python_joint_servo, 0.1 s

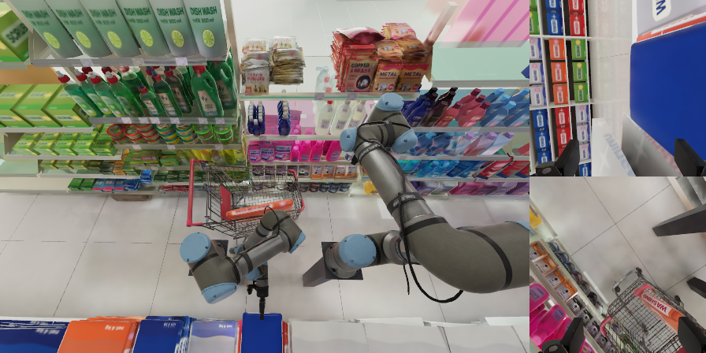R joints -80 -76 -114 -79 91 -226, 400 -370 -49, -1 0 -100, -83 56 1, 88. L joints -143 -207 -101 -23 39 247, -248 67 -802, -95 -1 -32, 32 0 -95, 87. Camera -178 13 740, 51 4 -86, 2 -100 -3
right.servo_j([-1.404, -1.321, -1.993, -1.380, 1.582, -3.950])
right.gripper.move(0.088)
left.servo_j([-2.497, -3.613, -1.754, -0.408, 0.680, 4.311])
left.gripper.move(0.087)

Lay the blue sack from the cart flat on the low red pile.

finish()
